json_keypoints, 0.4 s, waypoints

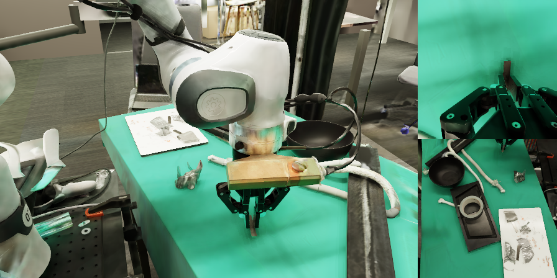R 451 -50 41, 2 -5 -100, -99 17 -2, 9. Camera 260 -487 493, 21 84 -50, 97 -24 0
{"arm": {"points": [449.0, -44.0, 160.7, 465.4, -52.8, 41.2, 436.5, -47.9, 40.5]}}

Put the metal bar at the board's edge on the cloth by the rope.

{"arm": {"points": [455.4, -43.9, 158.8, 467.1, -52.1, 39.3, 447.4, -48.8, 38.8]}}
